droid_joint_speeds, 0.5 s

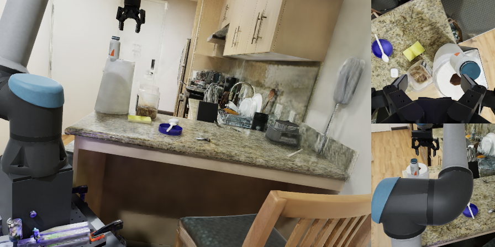R joints -154 -71 55 -74 -90 -175, 497 386 426, 0 0 -100, -35 94 0, 84. Camera -202 -670 342, 73 63 -25, 68 -72 18

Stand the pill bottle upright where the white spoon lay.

[0.16, 0.10, -0.13, 0.03, 0.00, 0.72, 0.01]
